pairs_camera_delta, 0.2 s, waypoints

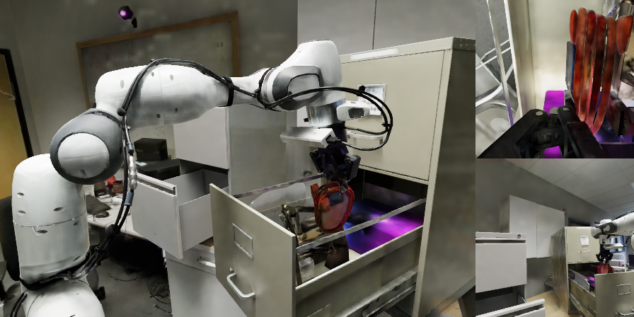R 251 70 689, 25 92 29, -48 -15 87, 30. Camera 674, -4 -97 -23

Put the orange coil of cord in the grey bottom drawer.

position x=-6 y=-6 z=-5 rotation rx=+0.2 ry=-0.5 rz=-0.1 grip=-30
